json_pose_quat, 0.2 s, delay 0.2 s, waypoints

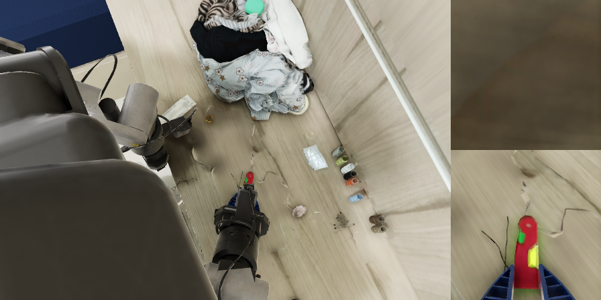R 244 46 12, 42 56 -71, 81 -59 1, 22. L 69 250 -58, -7 -7 -100, 21 -98 5, 3. Camera 157 -24 909, 10 22 -97, 91 -41 0
{"right": {"position": [0.244, 0.046, 0.012], "rotation": [0.167, -0.824, -0.423, -0.338], "gripper": 0.022}, "left": {"position": [0.069, 0.250, -0.058], "rotation": [0.030, 0.993, 0.106, -0.038], "gripper": 0.003}}

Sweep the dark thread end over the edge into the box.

{"right": {"position": [0.247, 0.043, 0.012], "rotation": [0.163, -0.824, -0.423, -0.340], "gripper": 0.000}, "left": {"rotation": [0.026, 0.994, 0.101, -0.037], "gripper": 0.000}}
